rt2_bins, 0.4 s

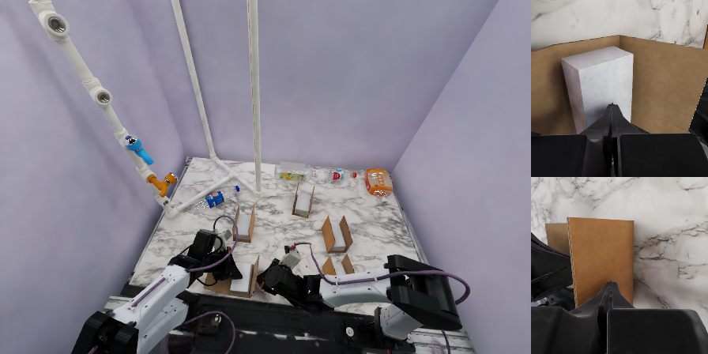R 130 86 66, 59 54 -60, -3 -73 -69, 0. L 139 160 48, 31 -63 -71, -1 -75 66, 0. Camera -130 58 851, 68 4 -73, 7 -100 2

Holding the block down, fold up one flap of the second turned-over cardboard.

0 128 130 128 128 128 128 255 128 128 128 128 128 128 255
